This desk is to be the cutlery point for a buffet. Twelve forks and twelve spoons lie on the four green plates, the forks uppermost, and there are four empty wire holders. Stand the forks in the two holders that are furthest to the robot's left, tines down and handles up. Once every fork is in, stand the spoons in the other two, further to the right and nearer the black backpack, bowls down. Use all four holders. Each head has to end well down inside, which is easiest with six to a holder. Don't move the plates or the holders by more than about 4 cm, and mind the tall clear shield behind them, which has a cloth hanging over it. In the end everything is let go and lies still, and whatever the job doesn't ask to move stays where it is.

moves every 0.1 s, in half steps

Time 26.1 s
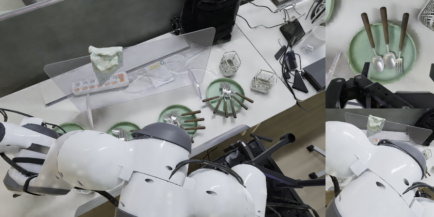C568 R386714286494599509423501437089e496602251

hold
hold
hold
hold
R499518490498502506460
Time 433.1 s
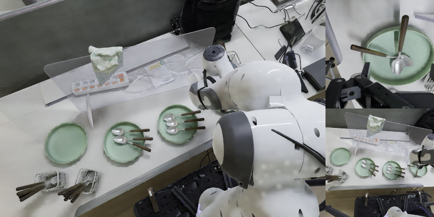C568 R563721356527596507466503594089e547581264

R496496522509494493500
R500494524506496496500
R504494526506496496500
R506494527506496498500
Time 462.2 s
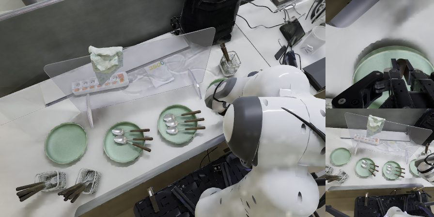C568 R580734344503599511403500524015e553583269

R513436567475550510490
R520448574473548508490
R522454576473548510490
R524460580473546510490
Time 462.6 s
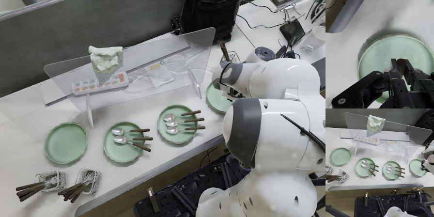C568 R580725352497600498412498547015e553583269

R524464584473546510490
R521466588475546512490
R519466590477548516490
R517464590477548518490
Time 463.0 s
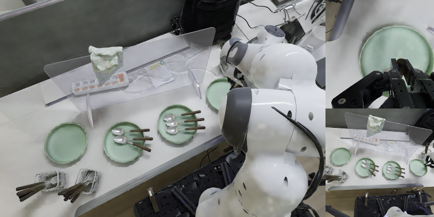C568 R582718361488599488426499567015e552587275

R517460592478548520490
R515458593480546521490
R513456595482546523490
R511456595482546523490
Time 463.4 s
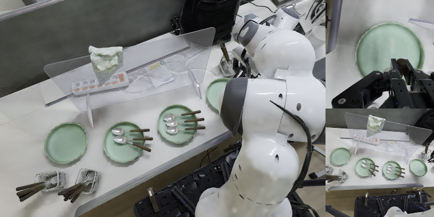C568 R584710370475595484445500584015e555592284

R509456595484546525490
R507454595486544527490
R505454595490544529490
R505454597492544529490
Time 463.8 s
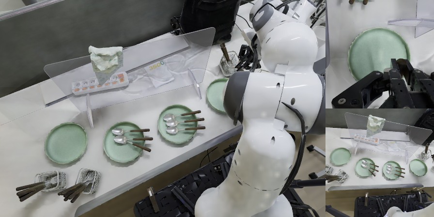C568 R585703379462591485465501593015e558598290

R505456595492544529490
R503456594494542532490
R503458592496542532490
R505460593497542534490
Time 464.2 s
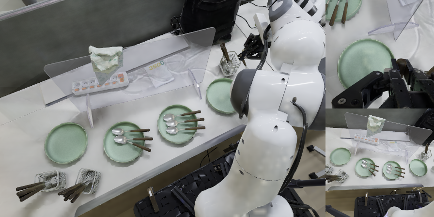C568 R587695390445584495492501600015e565604295

R507462589499542534490
R509464587501540534490
R510468585505540537490
R510472585507540537490
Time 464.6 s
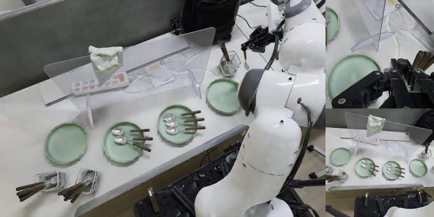C568 R589690400434574509515501599015e571608297

R504478583509538535490
R500484578510534531490
R499490572510528525490
R489496563509520519490
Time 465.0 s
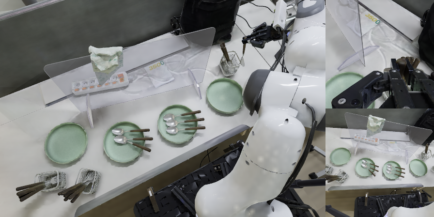C568 R590688408427564523532502595015e575610297

R486500553509514515490
R482500547507512511490
R483502543507510511490
R487500537507508509490
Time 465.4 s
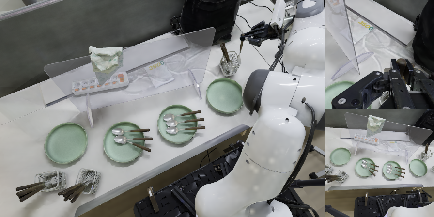C568 R588688412426561528537502593015e575611298

R486502531508506507490
R484504529508504507490
R484504527506504504490
R488504523506504504490
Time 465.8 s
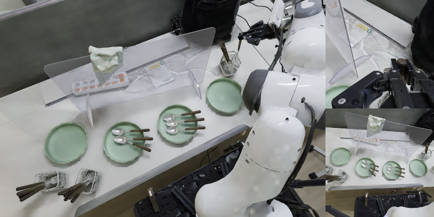C568 R586688413425560529538502593015e575611298

R490502521506502504490
R493502519506502504490
R495500520506502504490
R495500520506502504490
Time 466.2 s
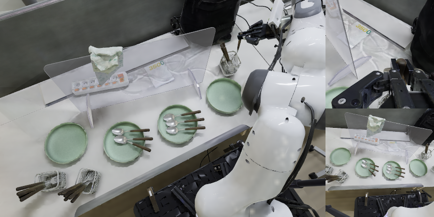C568 R586688414425559530538502592015e575611298

R495502518
R497502514
R499502510
R502500506
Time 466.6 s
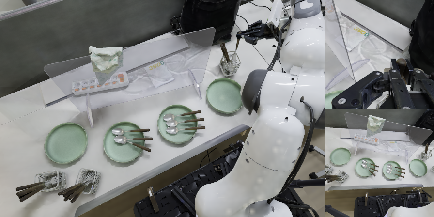C568 R585689416424557531539502592015e575612299

R504498504
hold
hold
hold
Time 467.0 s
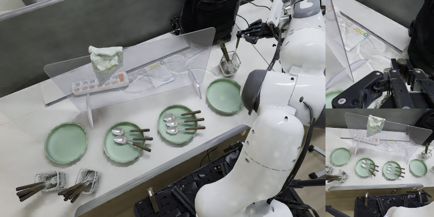C568 R585689416424557531539501592015e575613299

R502502498
R502502496
R502500496
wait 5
R500516498
R502530498
R506546496
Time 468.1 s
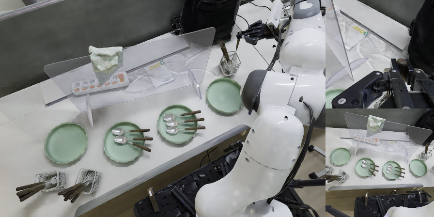C568 R586691416424558531538501592015e575613299

R508554497
R510556499
R510552501
R506536504
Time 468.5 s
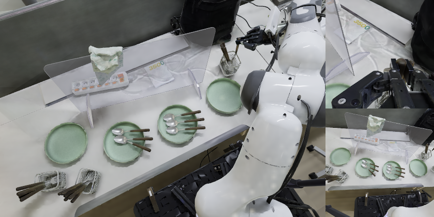C568 R587699415424558530538501593015e576616301

R504530506
R504526506
R504524506
R504524506
